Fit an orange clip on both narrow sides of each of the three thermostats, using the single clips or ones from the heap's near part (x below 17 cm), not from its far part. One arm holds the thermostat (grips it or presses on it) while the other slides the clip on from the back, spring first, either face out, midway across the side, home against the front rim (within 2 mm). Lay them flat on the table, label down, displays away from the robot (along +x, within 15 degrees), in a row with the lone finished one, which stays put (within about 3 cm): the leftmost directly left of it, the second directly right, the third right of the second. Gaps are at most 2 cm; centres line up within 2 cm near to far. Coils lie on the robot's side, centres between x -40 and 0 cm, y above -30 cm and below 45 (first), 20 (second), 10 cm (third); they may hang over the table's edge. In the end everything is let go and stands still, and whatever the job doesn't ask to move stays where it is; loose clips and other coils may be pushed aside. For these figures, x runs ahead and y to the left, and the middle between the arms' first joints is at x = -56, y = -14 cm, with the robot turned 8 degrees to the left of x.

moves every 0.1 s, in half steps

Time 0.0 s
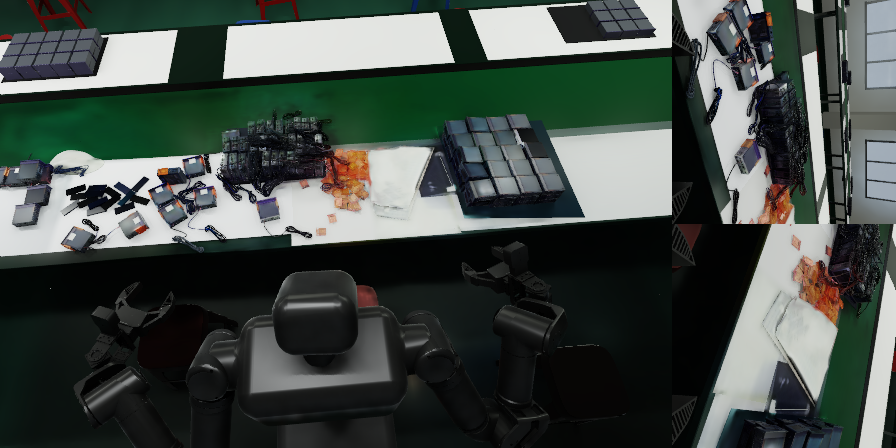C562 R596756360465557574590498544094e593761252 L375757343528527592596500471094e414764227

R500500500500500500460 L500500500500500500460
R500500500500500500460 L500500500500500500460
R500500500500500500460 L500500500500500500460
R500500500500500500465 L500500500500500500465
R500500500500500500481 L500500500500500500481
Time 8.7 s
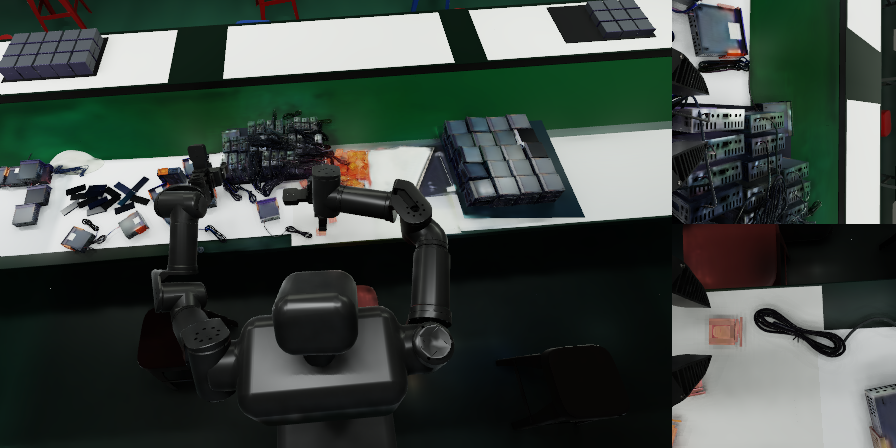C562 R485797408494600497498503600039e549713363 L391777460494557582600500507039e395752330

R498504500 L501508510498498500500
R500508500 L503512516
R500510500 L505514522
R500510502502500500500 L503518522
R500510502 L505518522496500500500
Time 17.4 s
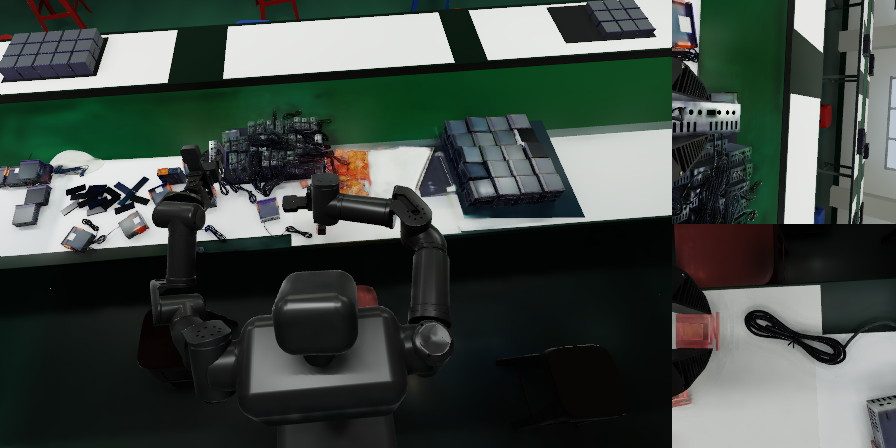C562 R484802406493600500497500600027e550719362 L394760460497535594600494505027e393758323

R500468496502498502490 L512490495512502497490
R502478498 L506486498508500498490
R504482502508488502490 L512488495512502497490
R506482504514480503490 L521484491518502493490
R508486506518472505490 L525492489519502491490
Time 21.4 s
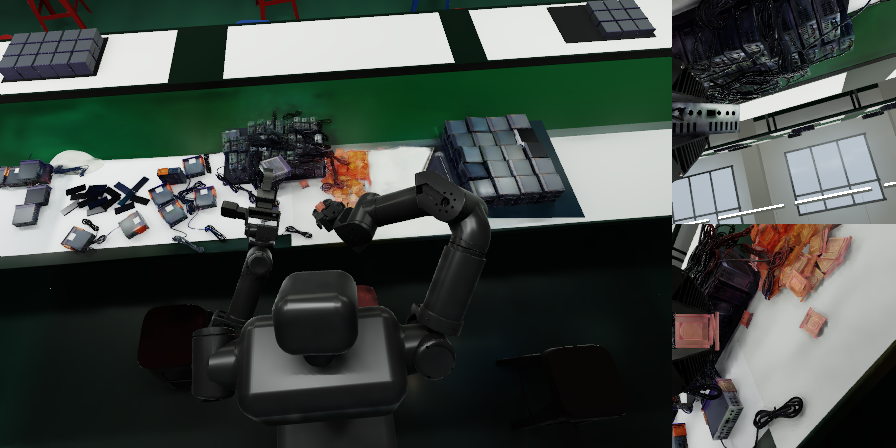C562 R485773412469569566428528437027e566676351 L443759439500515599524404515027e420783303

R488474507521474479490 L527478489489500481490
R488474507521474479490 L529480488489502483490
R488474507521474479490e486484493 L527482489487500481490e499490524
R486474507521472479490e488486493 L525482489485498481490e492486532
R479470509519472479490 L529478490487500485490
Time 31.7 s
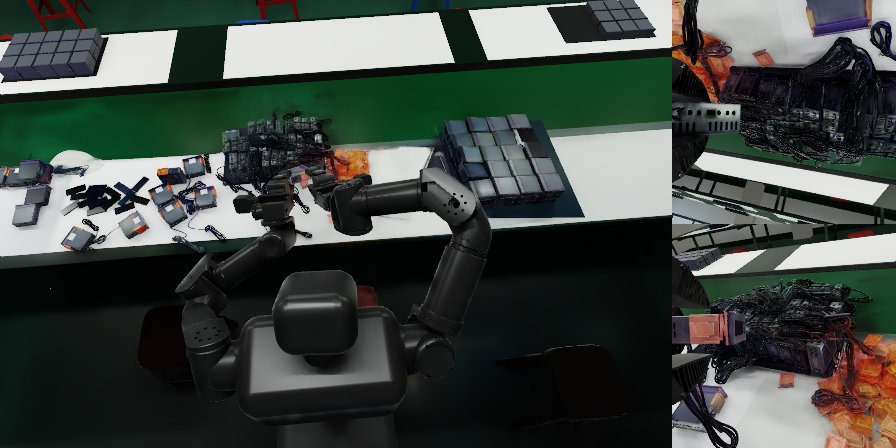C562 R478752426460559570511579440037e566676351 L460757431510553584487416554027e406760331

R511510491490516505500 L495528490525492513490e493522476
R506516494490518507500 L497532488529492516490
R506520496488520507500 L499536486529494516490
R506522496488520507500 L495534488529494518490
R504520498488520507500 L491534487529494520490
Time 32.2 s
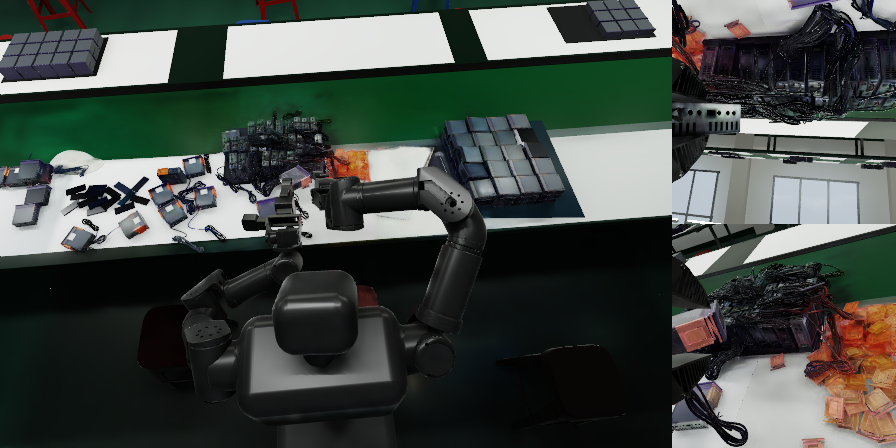C562 R480756424468564570496573432037e564679353 L460761429499529596497404528027e407767324

R506522496488520507500 L491530487529496520490
R506520498488520507500 L491530487527498520490
R506524498488520507500 L491526487527500522490
R506522498488520507500 L491522487529502524490
R508524496488520507500 L491520487527502526490
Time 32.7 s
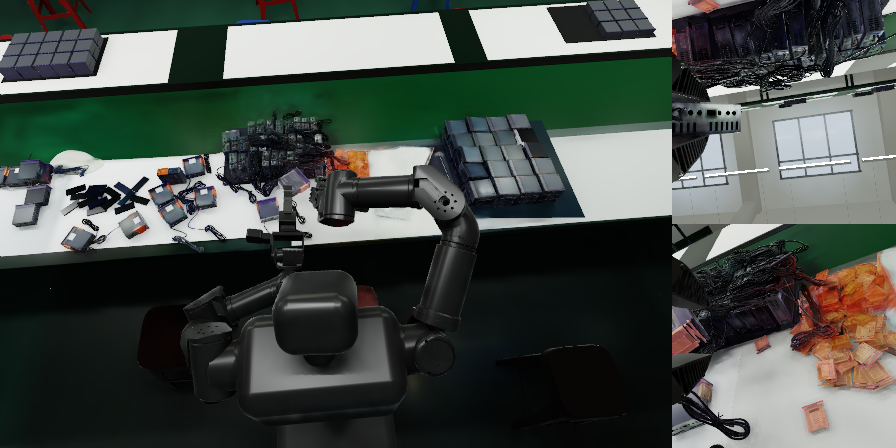C562 R483762423477571567476562426037e561683356 L458765426496496600517402497027e405773315

R508520498488520507500 L489520487525502525490
R506524498488520507500 L491516489525506525490e487508473
R506522500488520507500 L491514489524506527490e485506475
R506524496488520507500 L485512489524504527490
R508522498488520507500 L487510489524506529490
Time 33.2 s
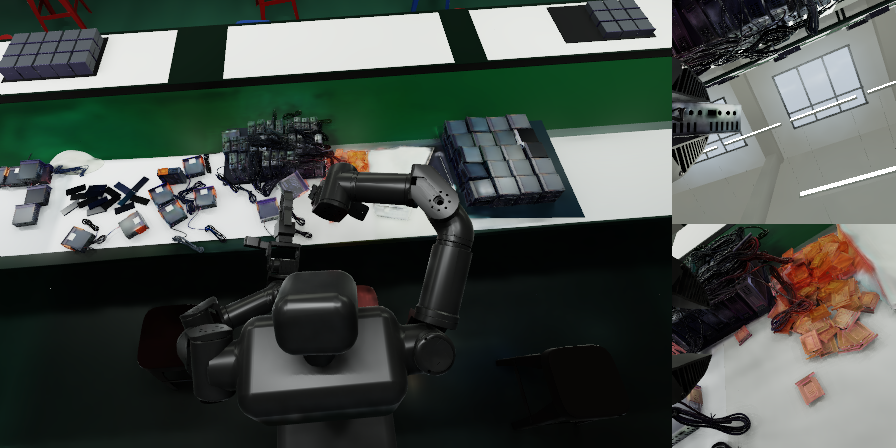C562 R485768423484577562458551425037e559687358 L458766423506472596539412472027e402774310

R506524496488518507500 L489510487520508529490
R506522498490520507500 L489506487520508529490
R504522498488520507500 L489502489520508531490
R504522498488518507500 L488500491520508533490
R506522500490518507500 L487496489520510531490
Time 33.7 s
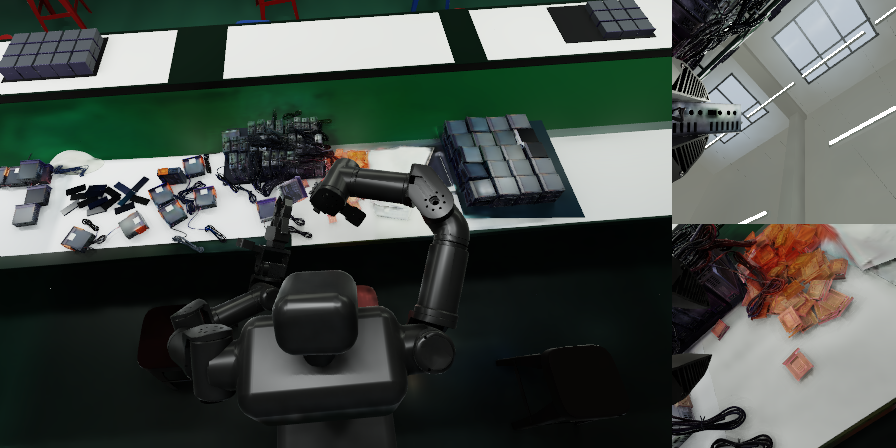C562 R487774422489583555442540429037e557691359 L457767419524458588557433453027e396771308

R506524498490520507500 L489496489520510531490
R506524498488520507500 L489496489518508533490
R506524496488518507500 L486494491518510533490
R508522498490518505500 L486490491518510531490
R508524498490518505500 L486490491518510531490
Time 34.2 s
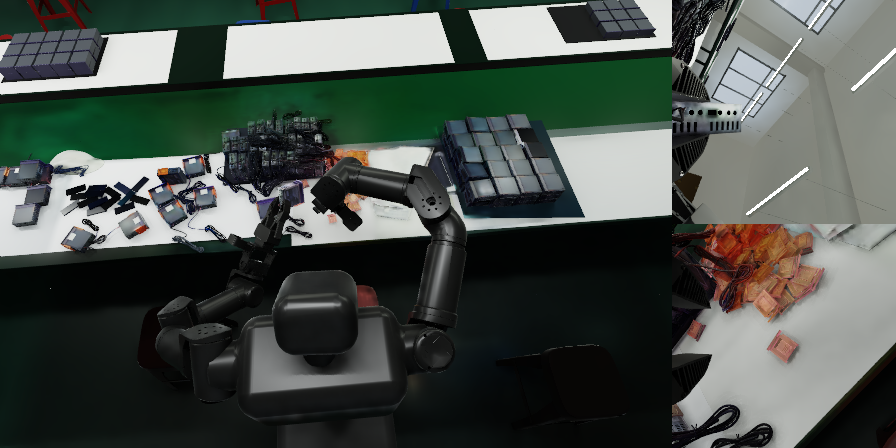C562 R489780421493588547428528436037e557695360 L457765416546455577567461437027e389765309

R506524498490518507500 L487488489516512533490
R506526498488518507500 L482488491516510533490
R510526499488520505500 L485484489516512531490e470470498
R510524501490520505500 L489486489516514531490
R506524498490518507500e504528504 L480480491516514529490
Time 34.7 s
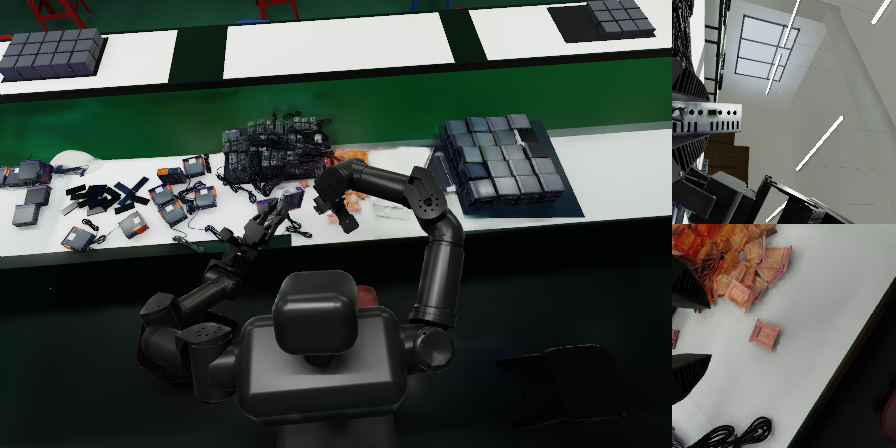C562 R491786420494592539417517447037e557699361 L456764412568462563565490424027e382758309

R508524498490518505500e504528504 L482480491516514529490
R504516496494510504500 L486484497511506517490
R502514498494508504500 L488486497509508515490
R504516498492512506500 L491486489511514521490
R506514500494512504500 L482482495509510517490
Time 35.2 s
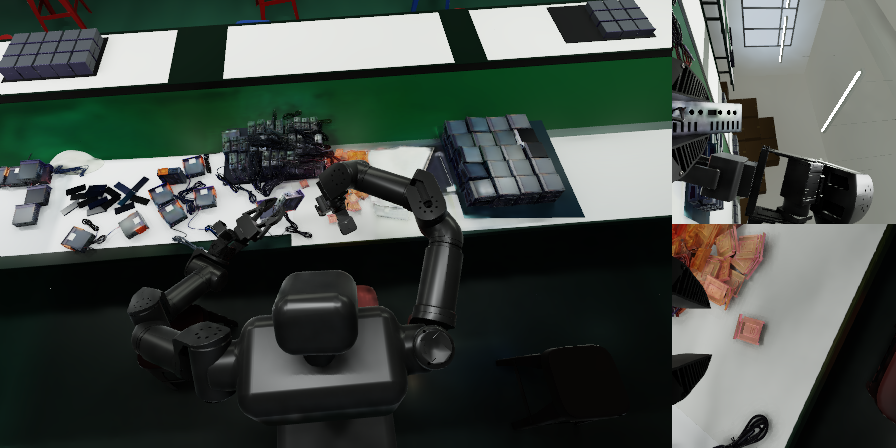C562 R492790420494594533411510455037e557704362 L455761409581471551555510417027e377751310

R504512498494512504500 L486482495507510514490
R504514500494512504500 L488484493509514517490
R506516500494510504500 L486482493509512515490
R504510500496508502500 L486486499506506508490
R504508500496508502500 L488486497506508506490
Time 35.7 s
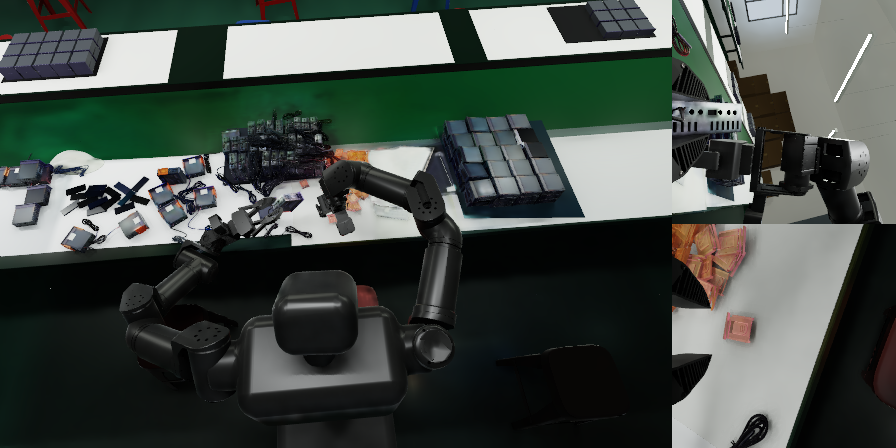C562 R493793419494596529407506463037e557706362 L454760407589480540544521413027e375747311

R504510500496508504500 L490484495506512508490
R504512498496508502500 L488482499506510508490
R504510498496506502500 L486480499506508506490
R502508500496506502500 L486482499504508506490
R502506500 L488484501
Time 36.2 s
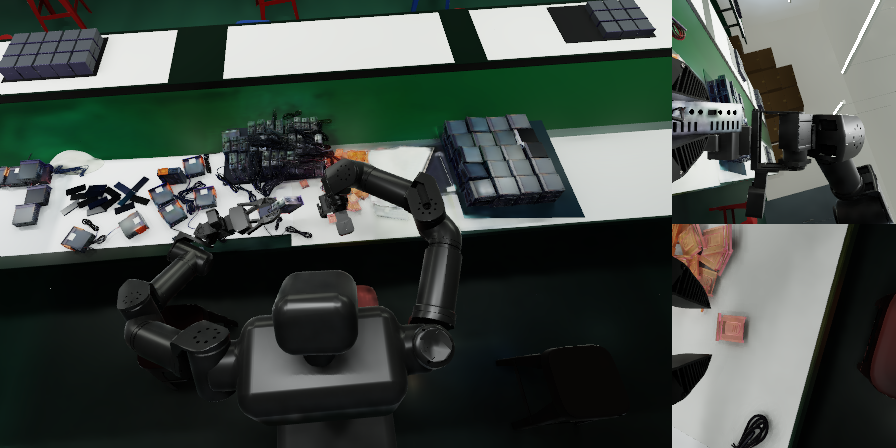C562 R494795419494596525405502468037e557708362 L454758405594486531533526409027e375745313

R502506500498504500500 L488484501504504500490
R500506498 L490488499502506500490
R500506498498504502500e504514500 L490484501502506500490
R500506498e504516500 L490484499504506502490
R502506500498504502500 L490484499504506502490
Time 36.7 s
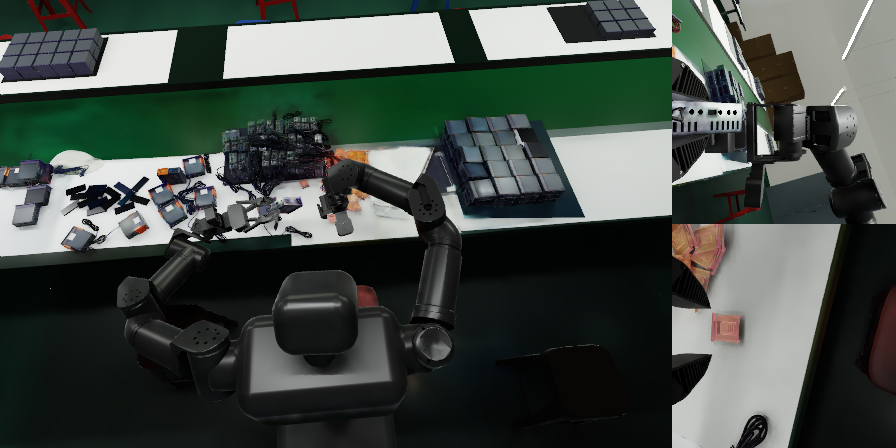C562 R494797419493597524404501471037e558710362 L453757404596489524526528408027e375744314

R502504500496504502500 L490484499502508502490
R502504500496504502500 L490484499502508502490
R500504500498504502500 L490484501504506500490
R498506496498504502500 L490484501502506500490
R500506498498504502500 L492484500502506500490
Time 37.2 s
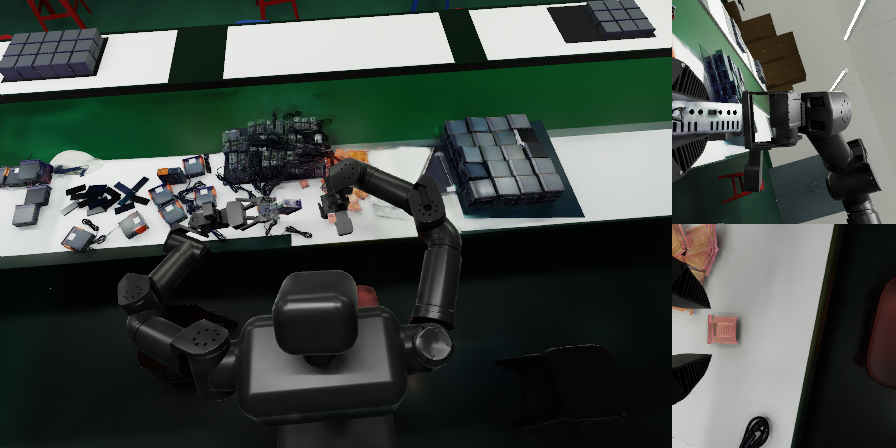C562 R494798419493597522403499474037e558711362 L453756403598492516518529406027e376743316

R502506498498504502500 L490482499502506500490
L492486500502504500490
L492486504
L492490504
L494490502
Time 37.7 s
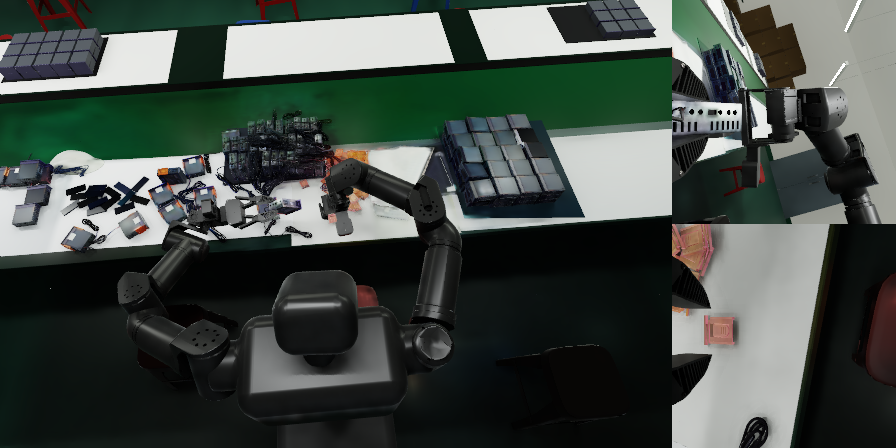C562 R495799419493597522403498475037e558712362 L453756403599493514515530406027e376742317

L494490502
L494490502
L494492500
L496496500
hold
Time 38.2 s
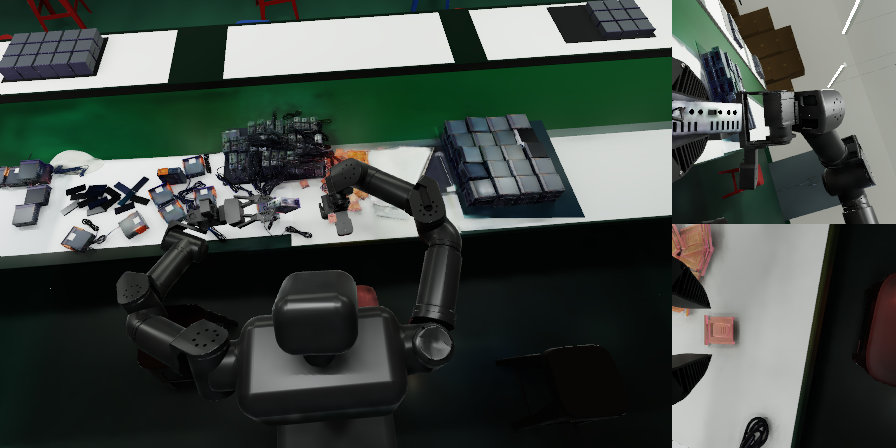C562 R495799419493597522403498475037e558712362 L452754403599492514516530406027e376742317

hold
hold
hold
hold
hold
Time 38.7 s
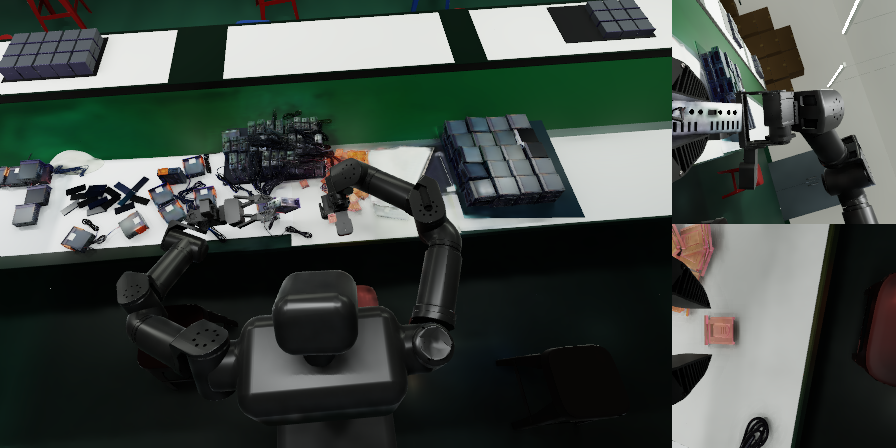C562 R495799419493597522403498476037e558712362 L452754403599492514516530406027e376742317

hold
hold
hold
hold
hold
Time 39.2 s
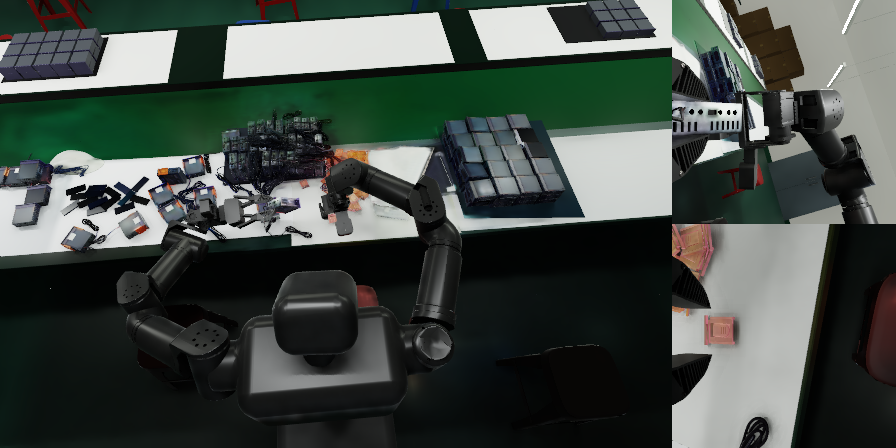C562 R495799419493597522403498475037e558712362 L452754403599492514516530406027e376742317

hold
hold
hold
hold
hold
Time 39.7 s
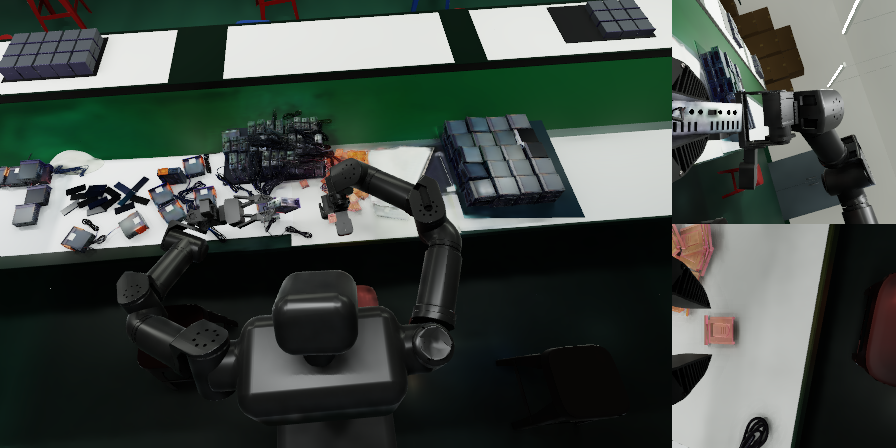C562 R495799419493597521403498475037e558712362 L452754403599492514516530406027e376742317

hold
hold
hold
hold
hold
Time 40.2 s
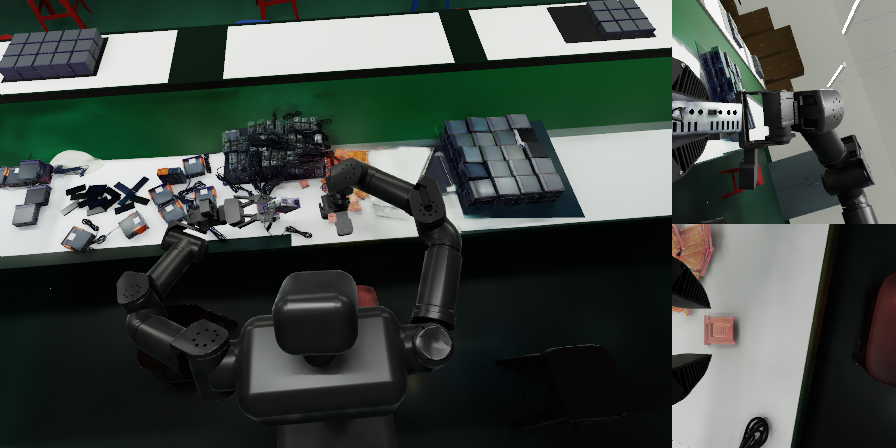C562 R495799419493597521403498475037e558712362 L452754403599492514516530406027e376742317

hold
hold
hold
hold
hold
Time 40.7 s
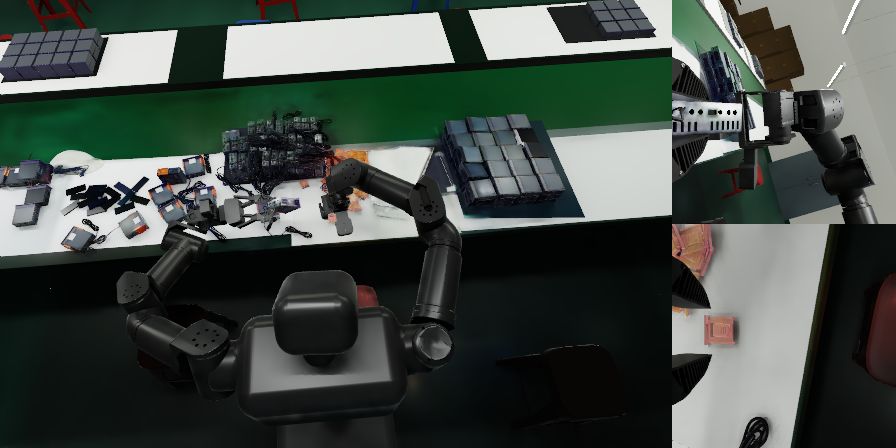C562 R495799419493597521403498475037e558712362 L452754403599492514516530406027e376742317

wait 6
R500506502
R500510502498502498500
R500518506
R498524506
R502528506498502496500
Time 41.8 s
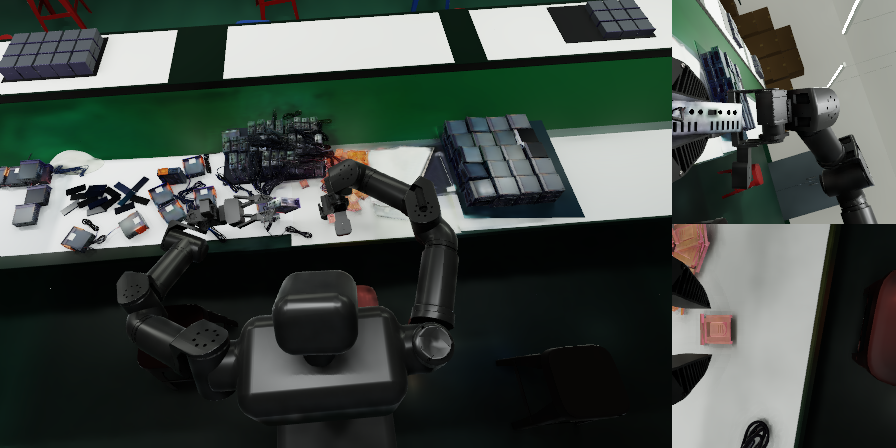C562 R494801420493598521403498477037e556713362 L452754403599492514516530406027e376742317

R500528504
R500528504
R502528506
R502522504
R500520502
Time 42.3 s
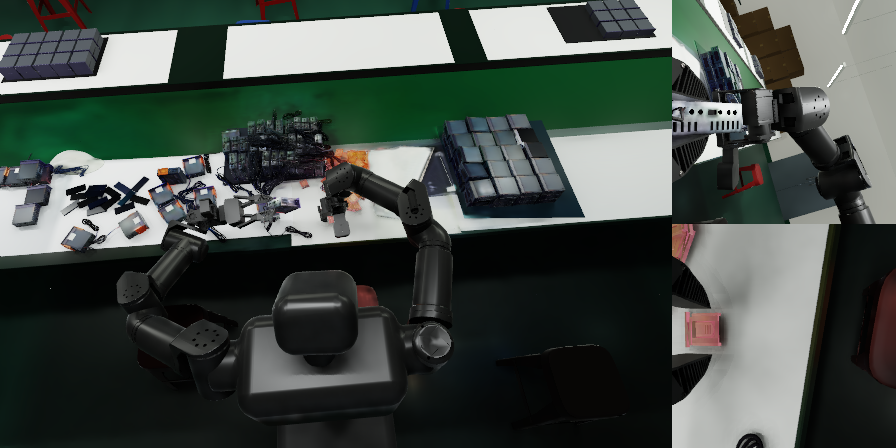C562 R494808421495598520403499478037e552717362 L452754403599492514516530406027e376742317

R502514502
R502510502
R502504502
hold
R502502500500500498462
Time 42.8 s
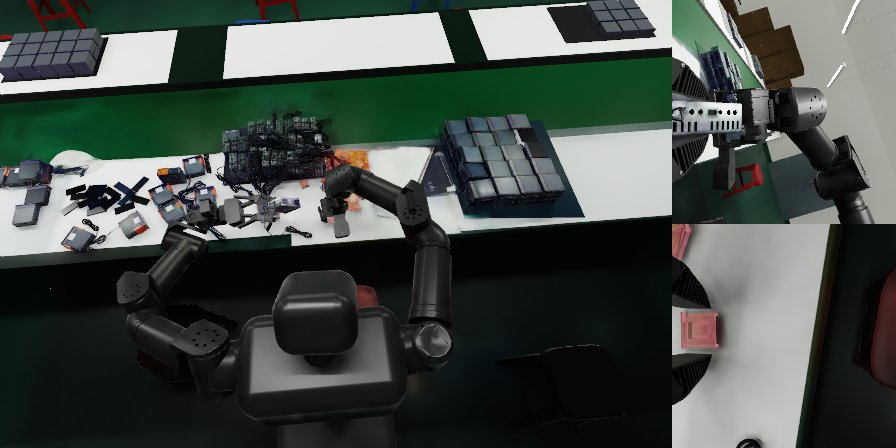C562 R494809422495598520402499478032e551717362 L452754403599492514516530406027e376742317

R502502500500500498462
R500502498500498500473
R500504498500498500474
R500502498500500500474
R500498498
